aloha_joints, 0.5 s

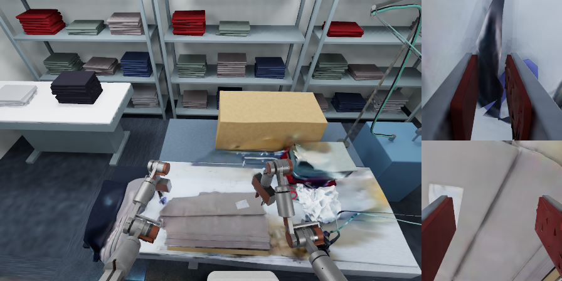R joints 155 -98 -94 -60 1 125 73, 564 -199 161, 0 1 -100, -89 -45 -1, 47. L joints -143 -91 112 -42 -17 93 -2, 676 396 33, 0 0 -100, -22 -98 1, 15. Camera -53 67 1291, 69 1 -72, 0 -100 -1
[-2.487, -1.585, 1.949, -0.737, -0.292, 1.618, -0.043, 0.17, 2.710, -1.716, -1.646, -1.049, 0.014, 2.187, 1.277, 0.56]

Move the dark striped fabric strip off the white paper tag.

[-2.477, -1.587, 1.947, -0.736, -0.287, 1.602, -0.040, 0.60, 2.710, -1.716, -1.646, -1.049, 0.014, 2.187, 1.277, 0.56]
